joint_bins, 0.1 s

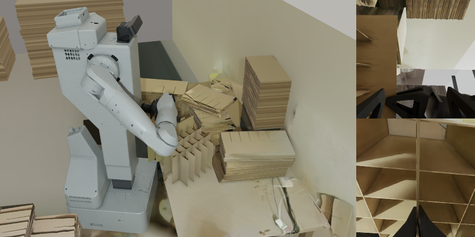R joints -60 -29 99 120 52 43 74, 316 68 242, 10 11 -99, -77 64 -1, 2. L joints -58 24 -10 -130 98 -11 21, 264 164 292, 98 -21 -1, 1 1 100, 72. Camera 514 -1540 1420, -8 82 -56, 99 10 0

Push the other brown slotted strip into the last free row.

131 128 128 126 133 130 126 0 127 127 131 128 132 124 129 205
